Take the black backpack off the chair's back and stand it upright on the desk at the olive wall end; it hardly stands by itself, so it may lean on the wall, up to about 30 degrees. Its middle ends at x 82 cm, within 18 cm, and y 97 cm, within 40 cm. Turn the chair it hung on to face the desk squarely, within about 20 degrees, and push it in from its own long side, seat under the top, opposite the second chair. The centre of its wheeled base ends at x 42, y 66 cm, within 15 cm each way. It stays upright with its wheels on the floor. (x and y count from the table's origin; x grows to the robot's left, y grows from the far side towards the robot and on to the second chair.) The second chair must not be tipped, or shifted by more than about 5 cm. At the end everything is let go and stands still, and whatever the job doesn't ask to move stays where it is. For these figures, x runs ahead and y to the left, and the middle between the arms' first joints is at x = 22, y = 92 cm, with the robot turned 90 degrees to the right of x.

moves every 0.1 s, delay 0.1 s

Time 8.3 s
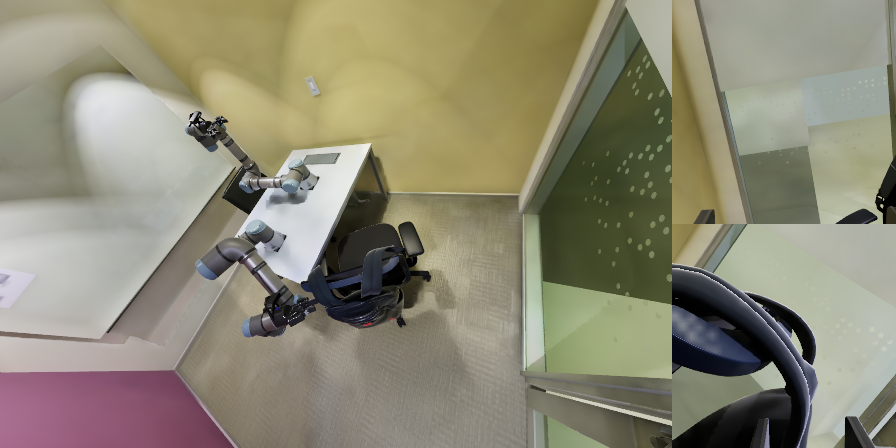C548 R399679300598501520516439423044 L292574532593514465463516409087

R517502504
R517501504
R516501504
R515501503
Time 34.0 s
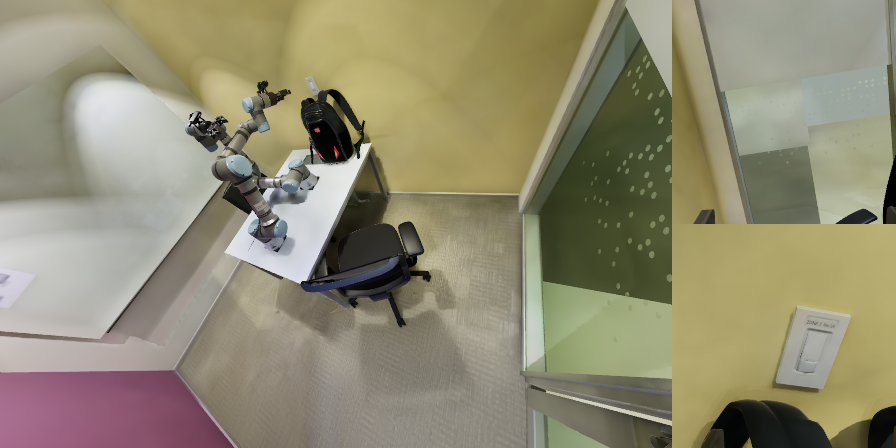C548 R367602622550538578587477456087 L292574532593514465463516409087

R504484488499492509500
R503489491499495506500
R503493493499497503500
R502496495
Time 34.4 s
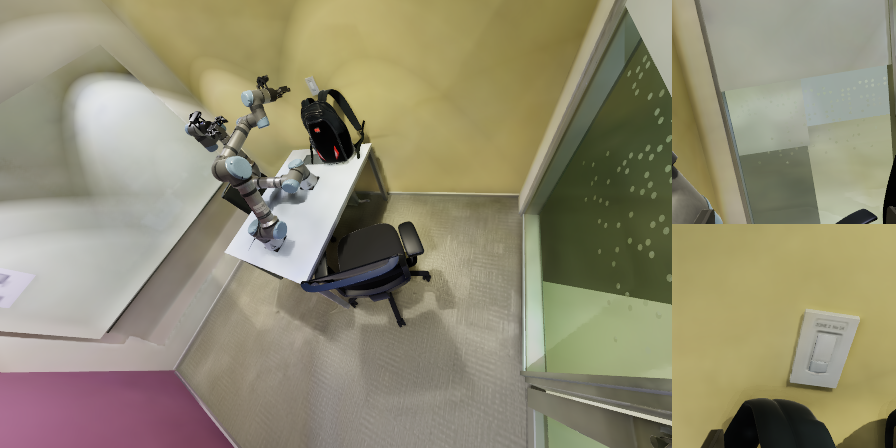C548 R368598620540542581592484463087 L292574532593514465463516409087

R502497496
R502498497
R502498497
R501499498
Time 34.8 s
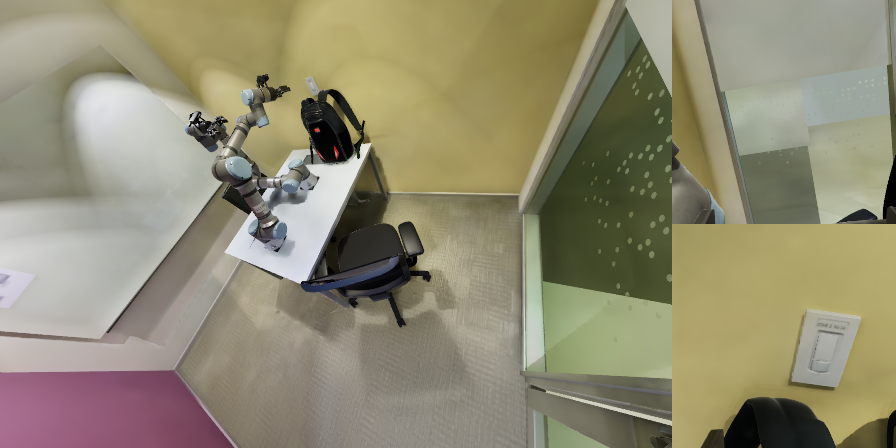C548 R368597619539543581592484464087 L292574532593514465463516409087

hold
hold
hold
hold
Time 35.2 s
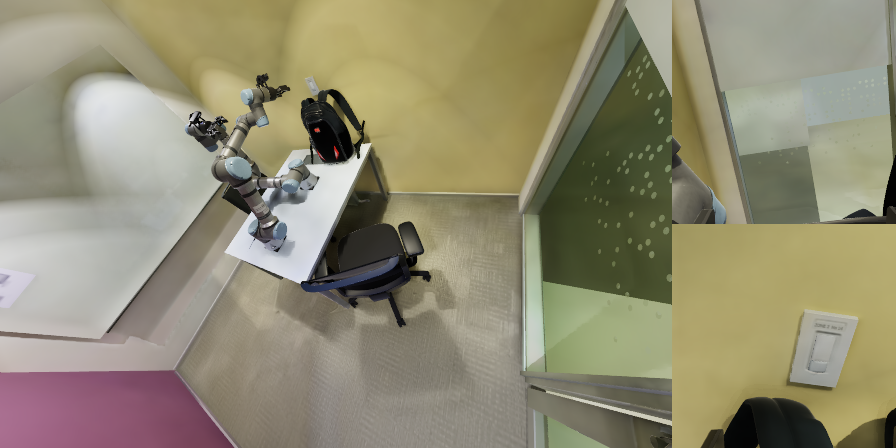C548 R368597619540543581592484464087 L292574532593514465463516409087

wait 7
R505501498
R518504491499502500500
R539509480497505500500
R565516464495508500500
R592524446492511501500
R617530425490514502500
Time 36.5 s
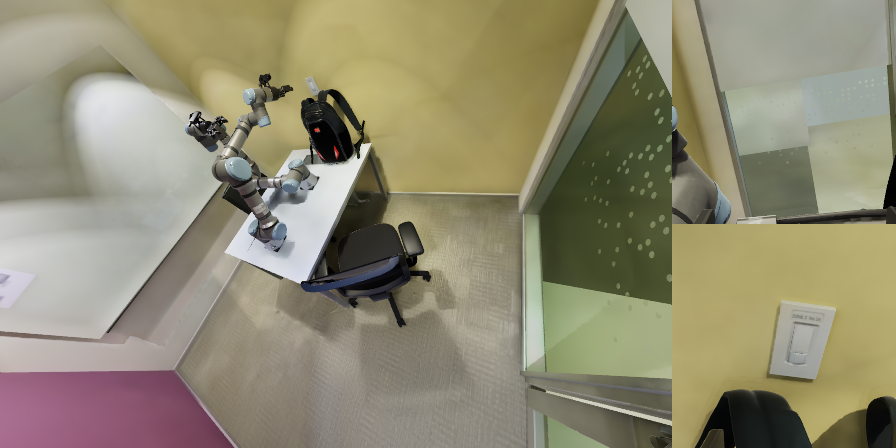C548 R379600613543545578590483460087 L292574532593514465463516409087

R597524436492512501500
R611528418491514502500
R581521437493510502500
R600527412491513503500
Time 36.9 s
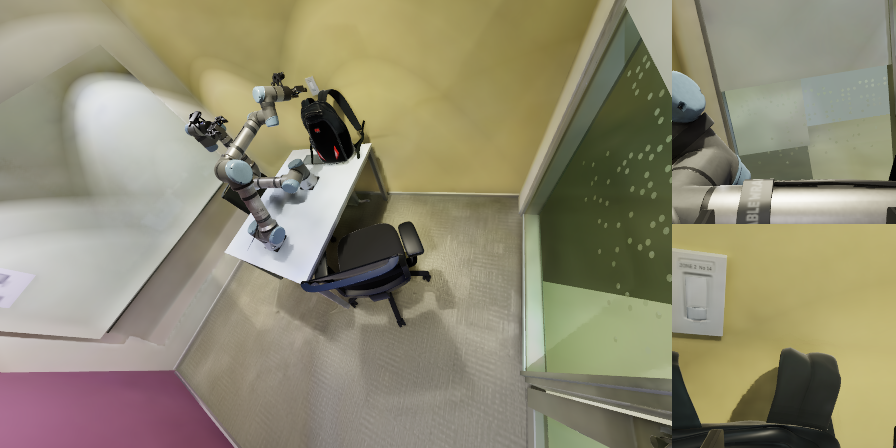C548 R401605598550550571586481453087 L292574532593514465463516409087

R576521431493510503500
R599529399491514504500
R576523420493511503500
R597531384491515505500
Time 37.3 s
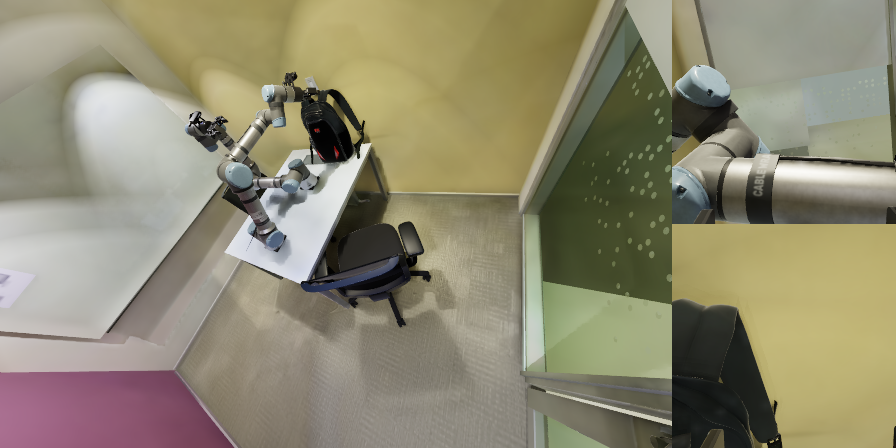C548 R425612575556557561581480445087 L292574532593514465463516409087

R574524408493511504500
R591532369491515506500
R569524396494512505500
R582532356492516507500
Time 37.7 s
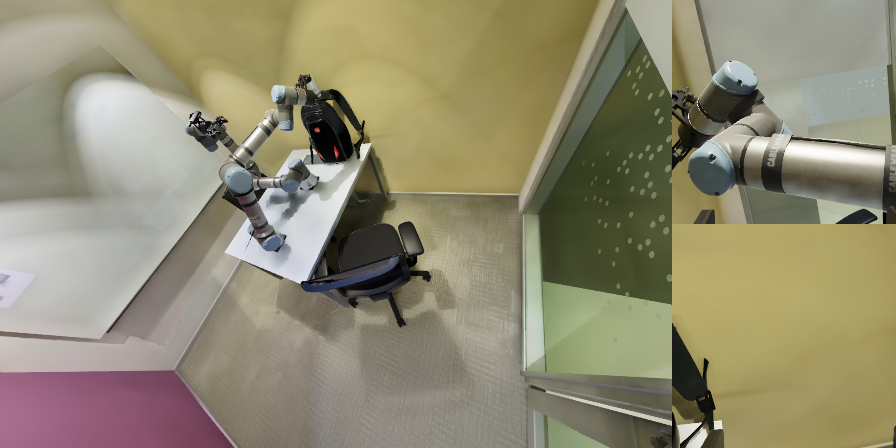C548 R443617553559562552576479438087 L292574532593514465463516409087

R561525386494512506500
R571533344493516508500
R552526378495513507500
R537520408496510505500
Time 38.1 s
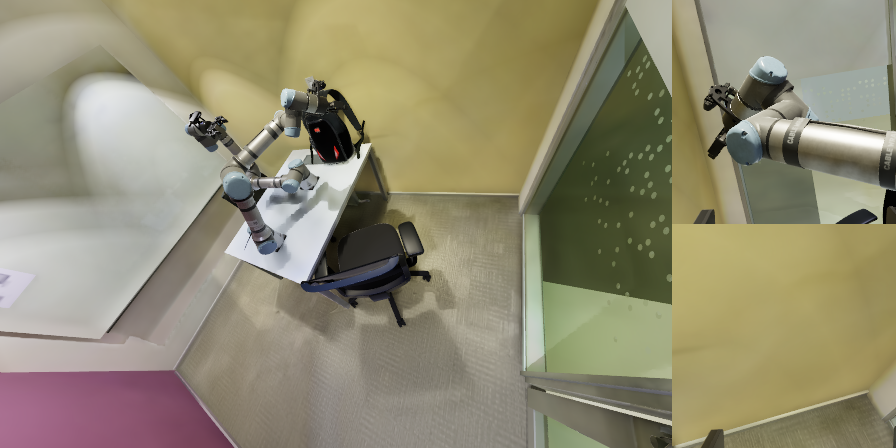C548 R462625517561569539568479430087 L292574532593514465463516409087

R541526371496513507500
R530520398497510506500
R536530344496515509500
R526524375497512507500
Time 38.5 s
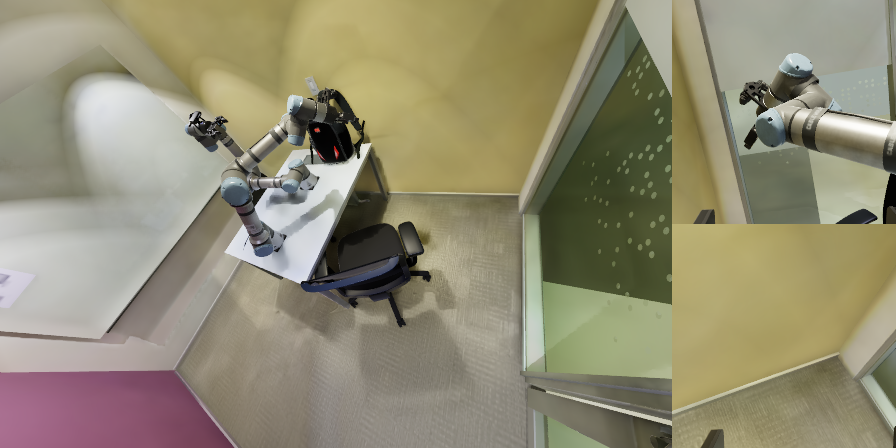C548 R469630494561572532563480425087 L292574532593514465463516409087

R523532330497516510500
R515524368498513508500
R509518401498510506500
R503524368498513508500
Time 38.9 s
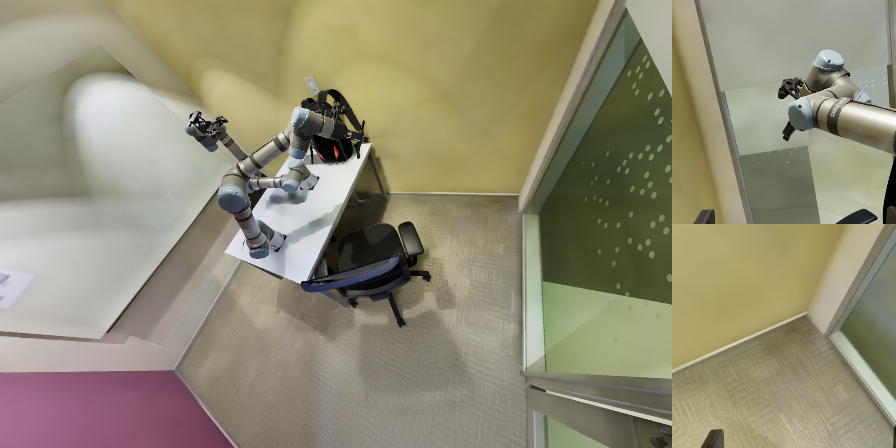C548 R475637456559578522554483418087 L292574532593514465463516409087

R500518397499510506500
R491527348499514509500
R491521379500511507500
R478527343501515509500
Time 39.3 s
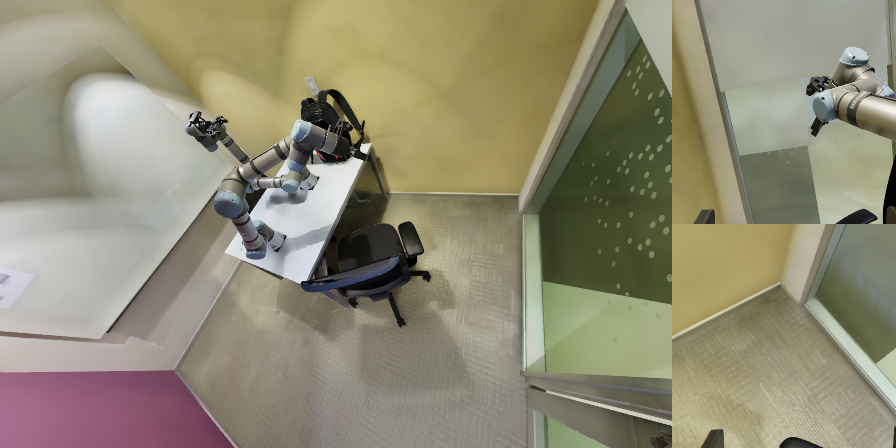C548 R475641431556581517548484414087 L292574532593514465463516409087

R481521379501512507500
R466526351502515509500
R472520386502512507500
R457524362502514508500
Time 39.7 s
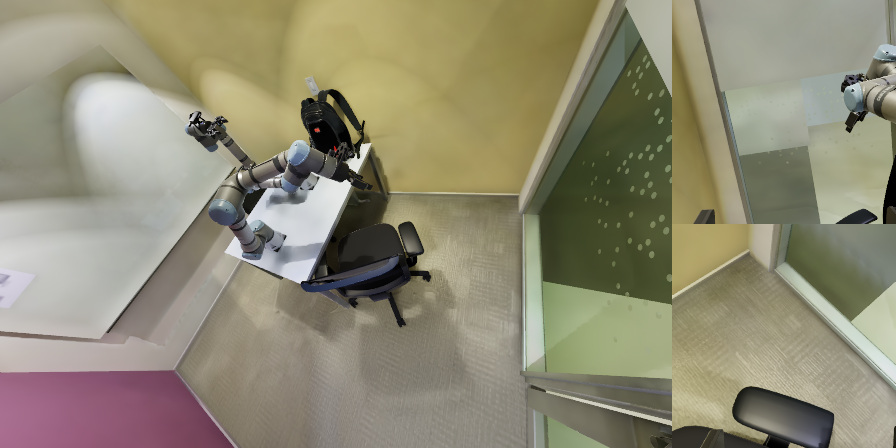C548 R469648394552585511537489408087 L292574532593514465463516409087

R465518396502511506500
R451521377503513507500
R461516407503510505500
R448519392504512506500
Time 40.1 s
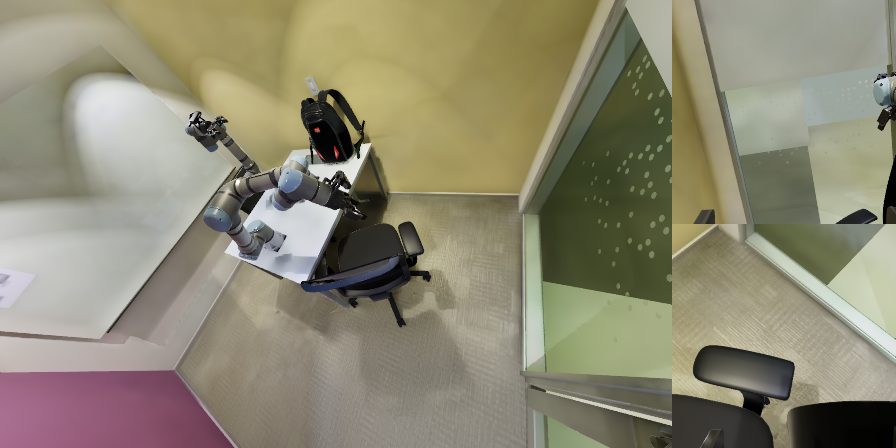C548 R459652366548587507528492404087 L292574532593514465463516409087

R439520386504513506500
R449516408503510505500
R444516408504511505500
R446515417504510505500
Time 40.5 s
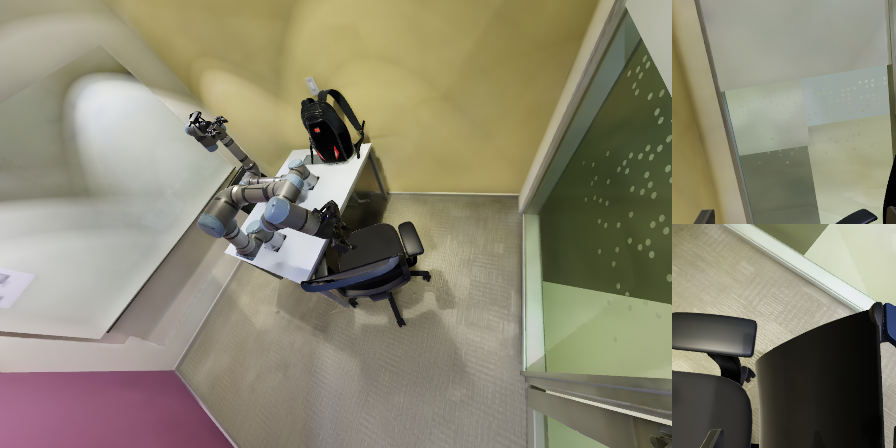C548 R448656345545589506520496402087 L292574532593514465463516409087

R449513426504509504500
R458511442503507503500
R471507461502505502500
R483505477501503501500
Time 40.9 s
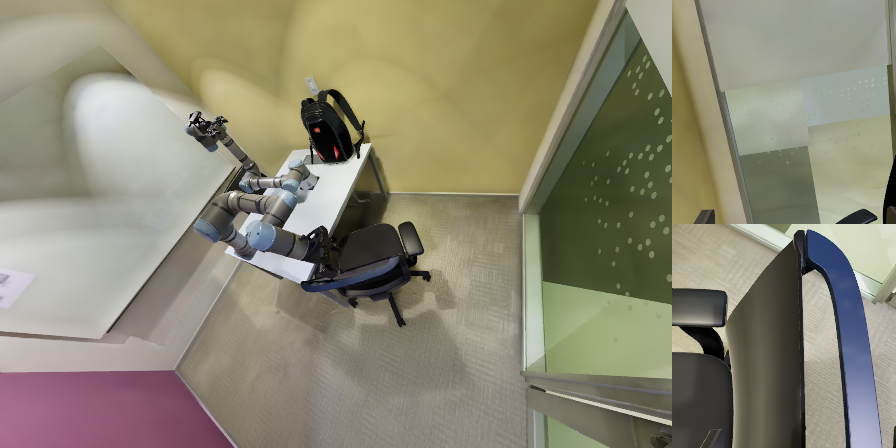C548 R435659326542591505512500401087 L292574532593514465463516409087

R491503488
R496502494
R498501497
R499501498
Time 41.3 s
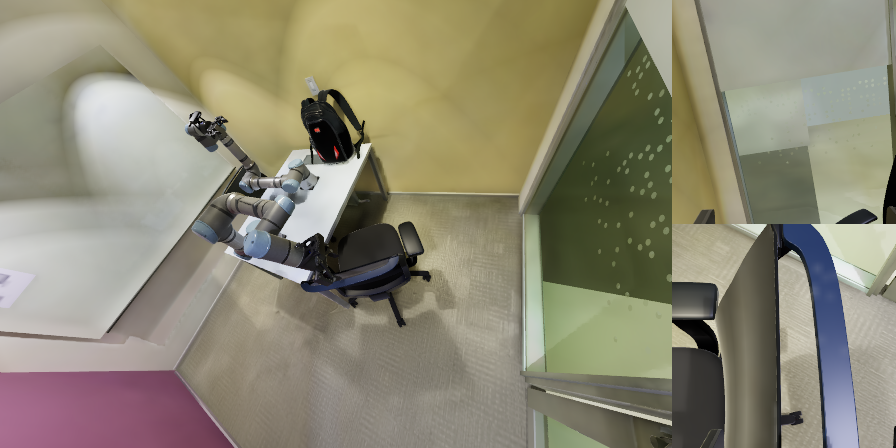C548 R433660323542591505511500401087 L292574532593514465463516409087

hold
hold
hold
hold
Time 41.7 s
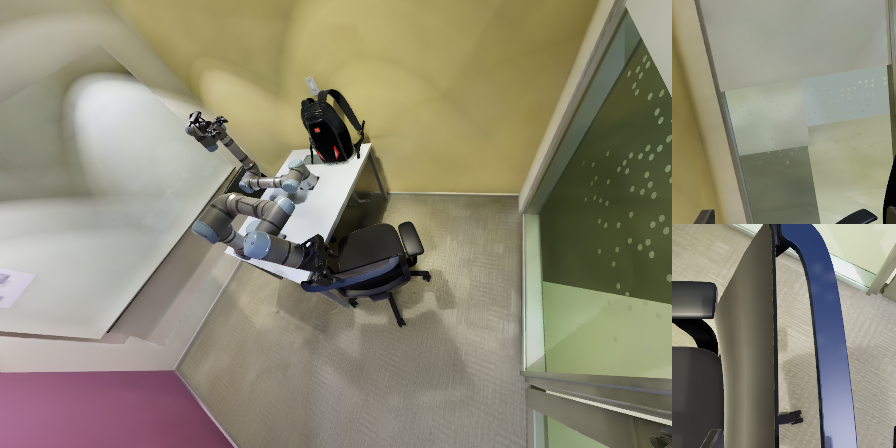C548 R433660323542591505511500401087 L292574532593514465463516409087

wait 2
R510522499
R527566499
R534588499
R530579500
R520557501
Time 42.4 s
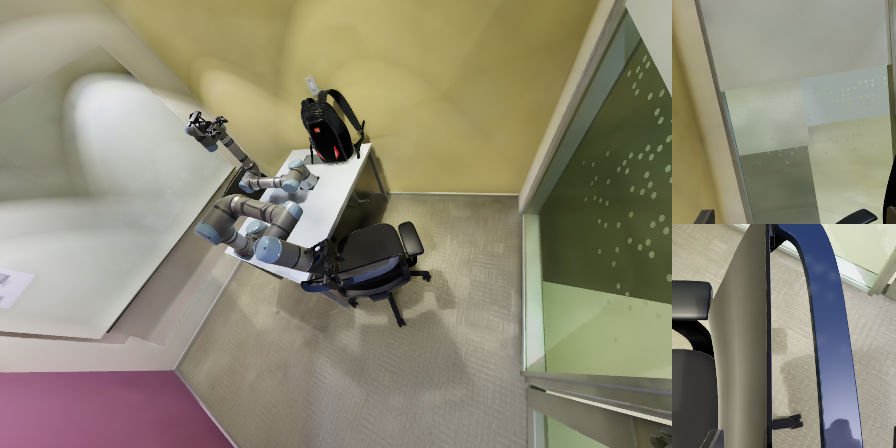C548 R438674322542591505511500401087 L292574532593514465463516409087

R511534501
R505518501
R502509501
R501505501
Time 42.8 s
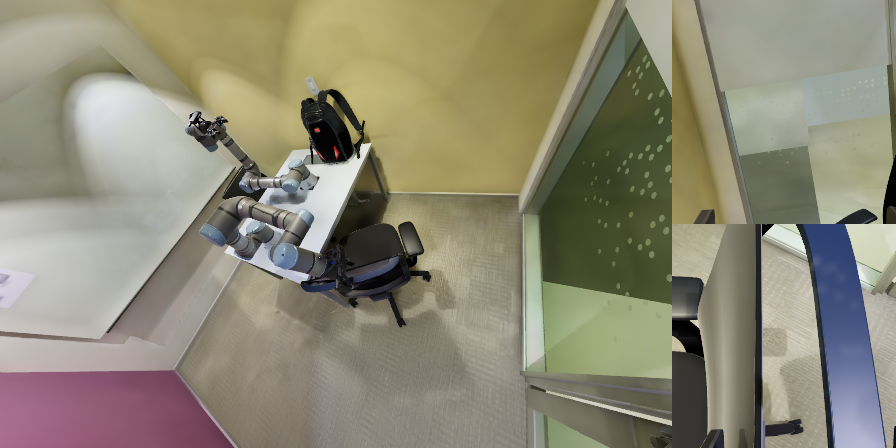C548 R441682322542591505511500401087 L292574532593514465463516409087

R500503500
R500501500
hold
hold
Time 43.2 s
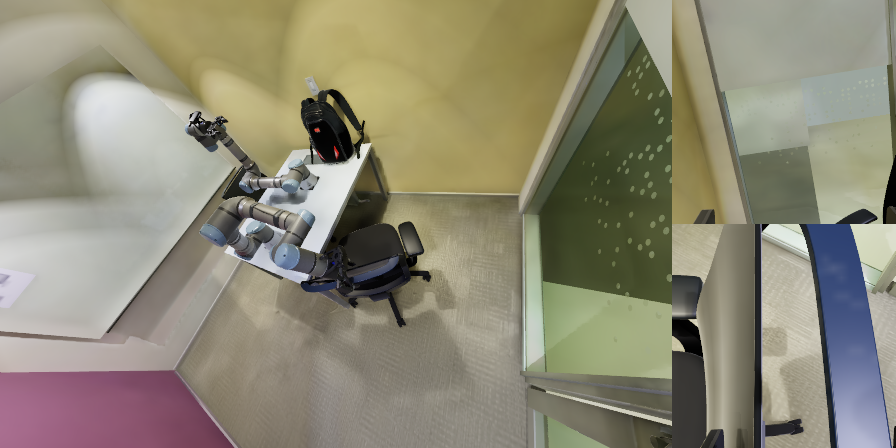C548 R441683322542591505511500401087 L292574532593514465463516409087

hold
R500499501500500500482
R501499502500499500482
R501498503500498500482
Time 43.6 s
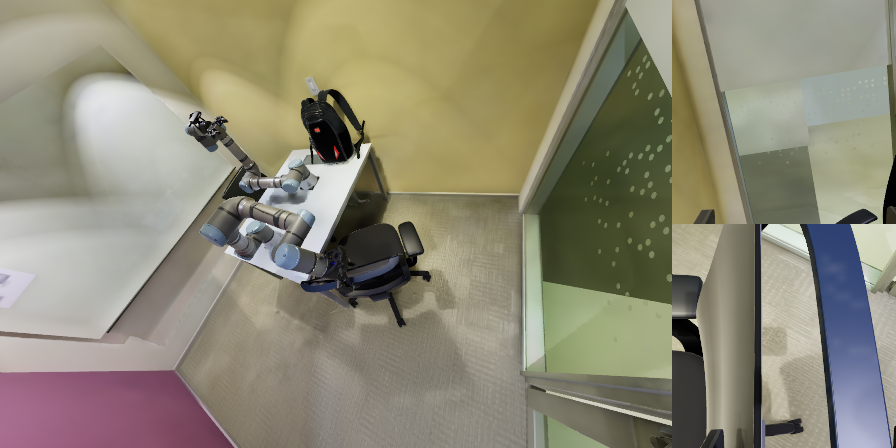C548 R441683323542591505511500401087 L292574532593514465463516409087

R502498505
R503498507500496500500
R504499509500495500500
R507499514500492500500
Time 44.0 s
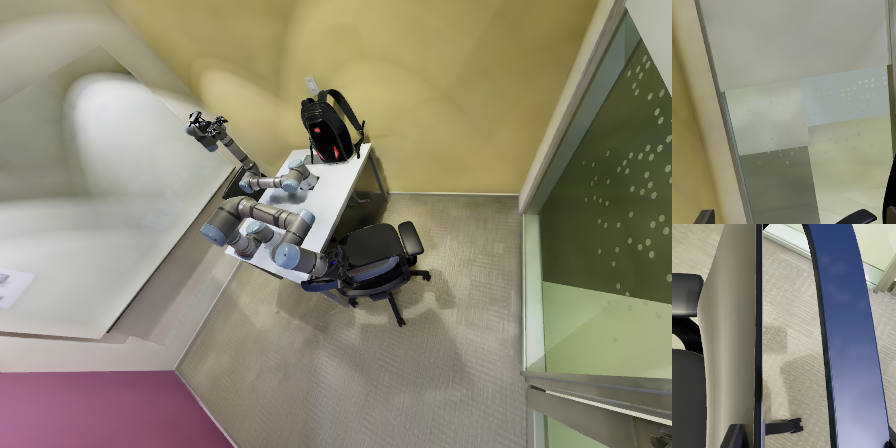C548 R441683323541591505513500401070 L292574532593514465463516409087

R508499517500490500500
R510499520500489500500
R510499523500488500500
R511499524500487500500
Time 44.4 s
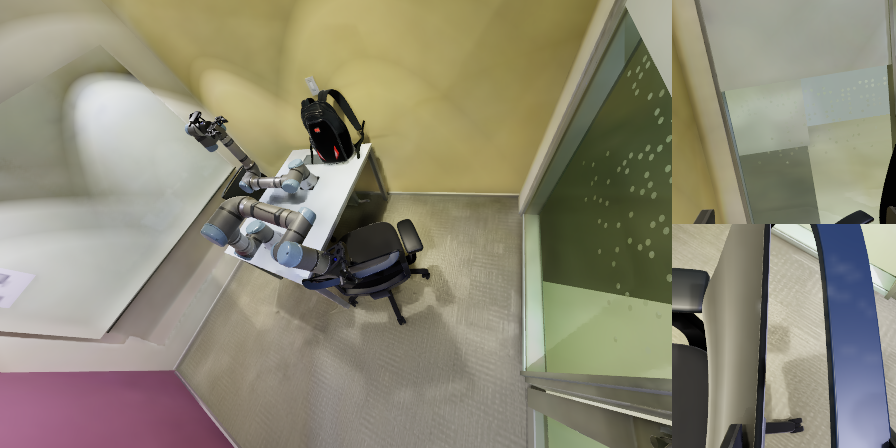C548 R443683327541591509520500402070 L292574532593514465463516409087

R509499519500490499500
R509499519500491499500
R509499519500493499500
R509499520500494500500
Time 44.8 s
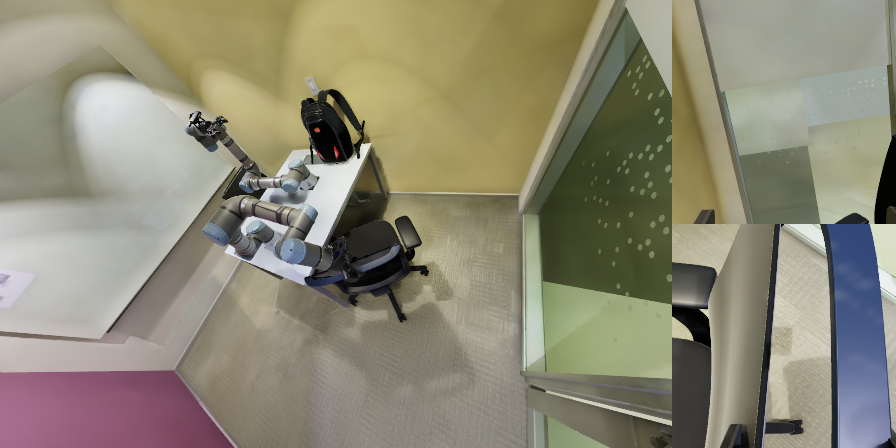C548 R445683332540591512528500404070 L292574532593514465463516409087

R510499523500494500500
R510499524500495500500
R510499524500495500500
R510499524500495500500
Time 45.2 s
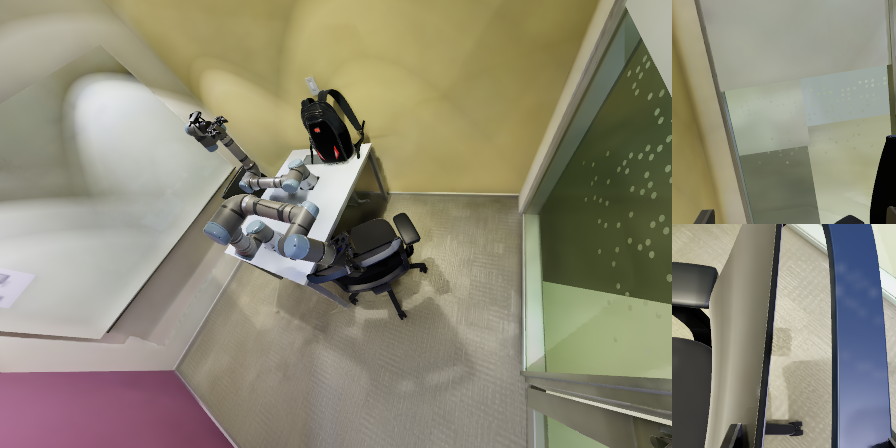C548 R448683337539591514532500405070 L292574532593514465463516409087

R508499521500496500500
R508499521500496500500
R507499521500496500500
R508499523500496500500
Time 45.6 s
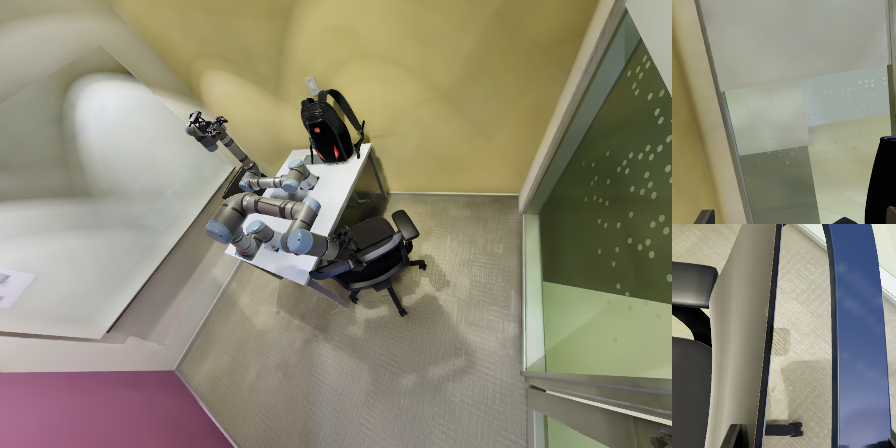C548 R450683342539591515535500406070 L292574532593514465463516409087

R508499524500495500500
R509499524500495500500
R509499525500495500500
R509499525500495500500
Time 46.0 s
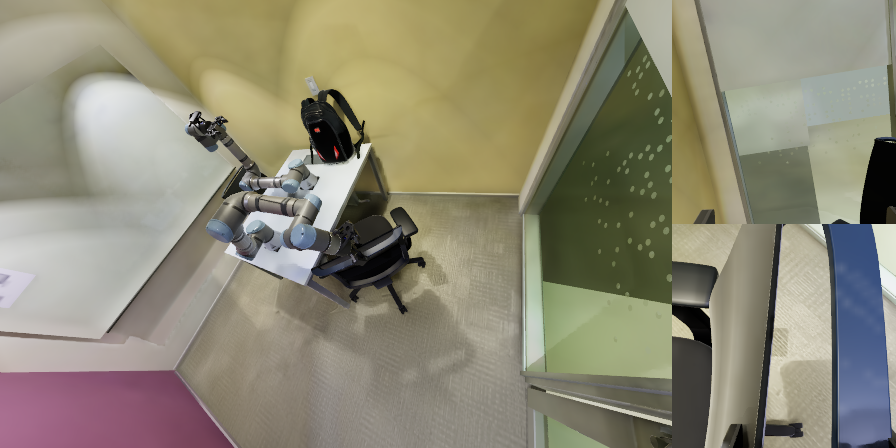C548 R452683347538591516539500408070 L292574532593514465463516409087

R508499522500496500500
R507499522500496500500
R507500522500496500500
R507500523500496500500
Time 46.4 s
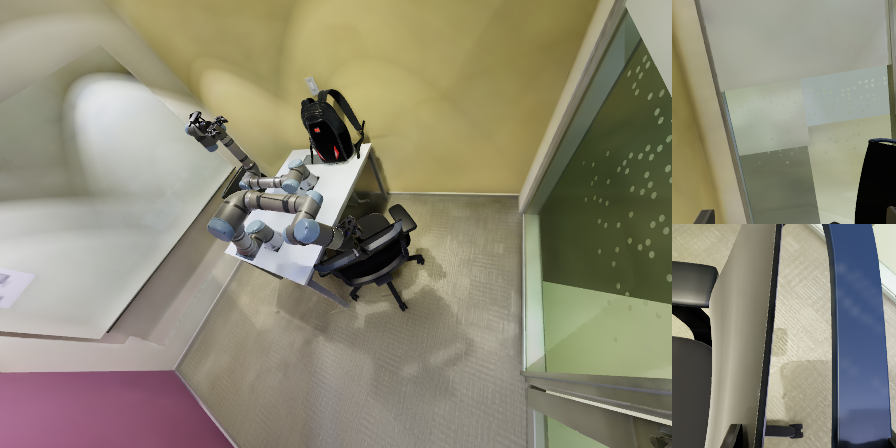C548 R454683352538591517541500409070 L292574532593514465463516409087

R508499524500496500500
R508500525500496500500
R508499525500496500500
R508499525500495500500
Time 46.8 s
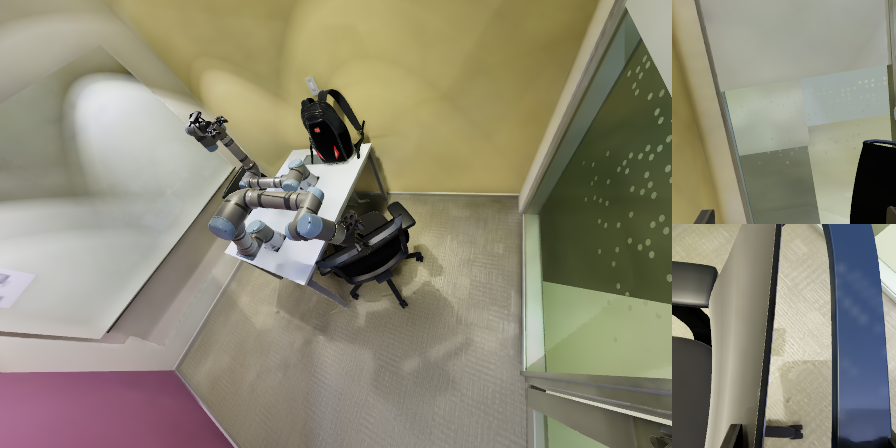C548 R456683358537591519544500410070 L292574532593514465463516409087

R507499523500496499500
R507500523500496499500
R507500523500496499500
R507500524500495500500
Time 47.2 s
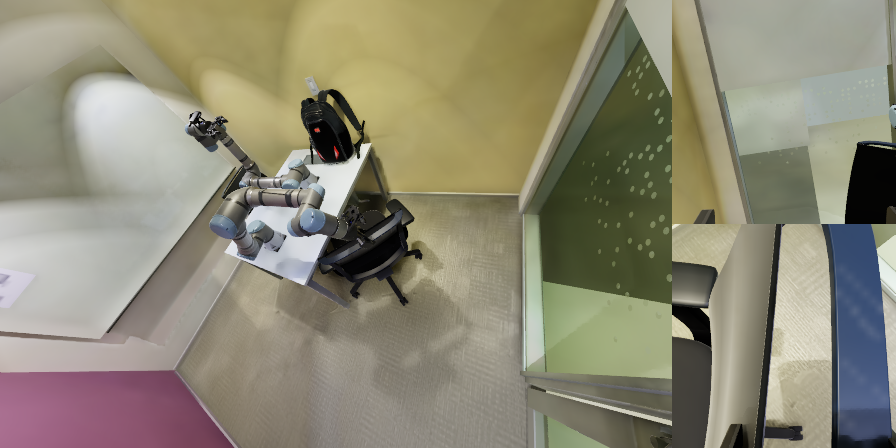C548 R458682363537591520547500412070 L292574532593514465463516409087

R507500525500495500500
R500500500500500500500
R500500500
R499500497
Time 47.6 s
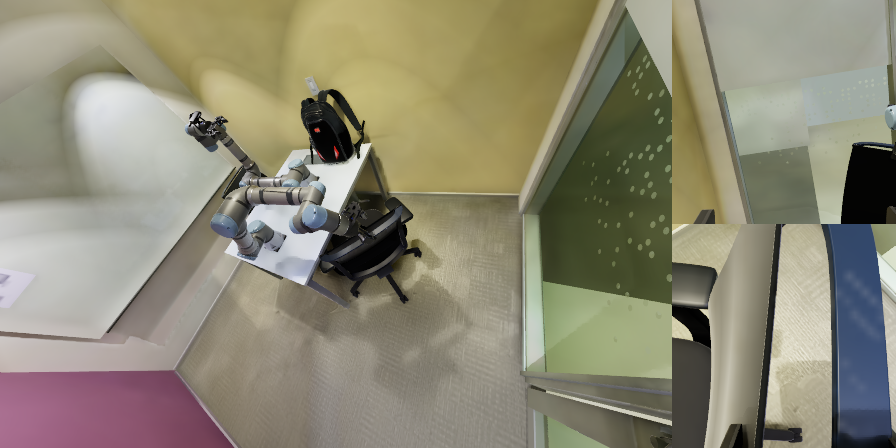C548 R459682366537591520549500413070 L292574532593514465463516409087

R499500497
R499500497
R499500497
R499500497
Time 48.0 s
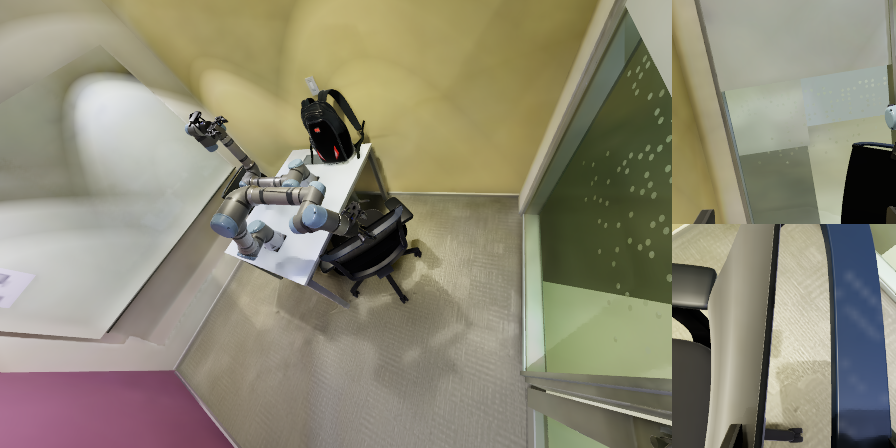C548 R459682366537591520548500412070 L292574532593514465463516409087

R499500497
R499500498
R499500498
R499500498
R499500498
R499500498
R500500499
R500500501500499500500
R501500504
R502500506500498500500
R503500511500497500500
R504500515500496500500
R505500519500496500500
R506500521500495500500
R506500523500495500500
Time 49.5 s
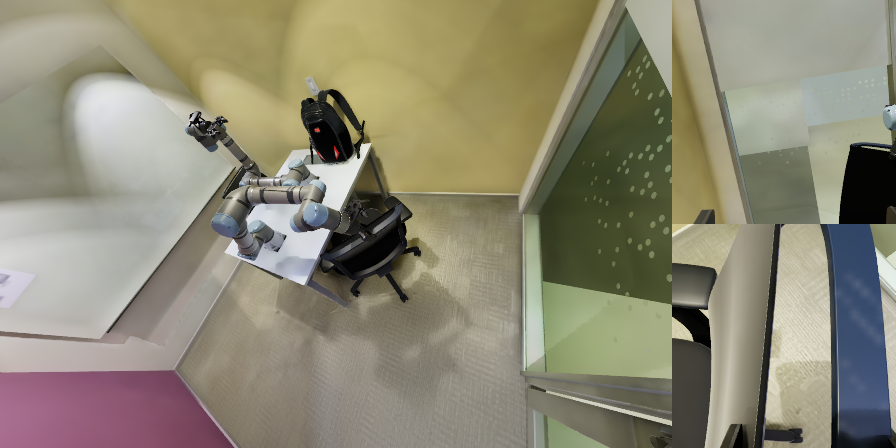C548 R460682369536591521550500414070 L292574532593514465463516409087

R500500500500500500500
R500500500
R498500492
R498500492
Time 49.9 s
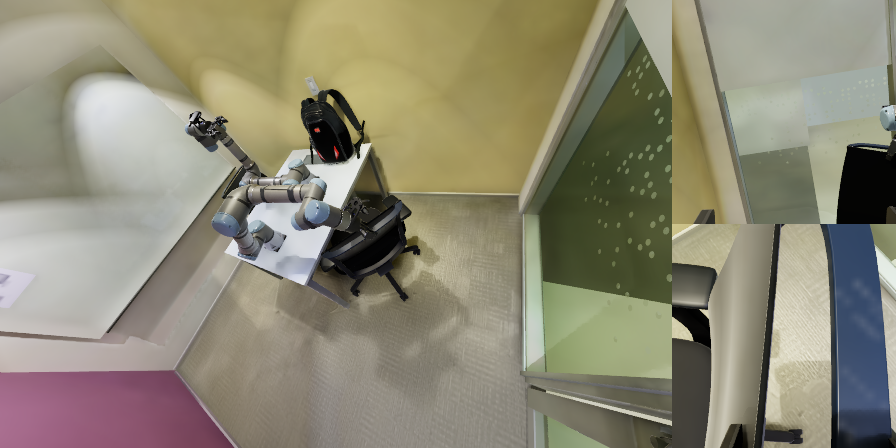C548 R460682371536591522552500414070 L292574532593514465463516409087

R498500492
R498500494
R499500496
R499500497
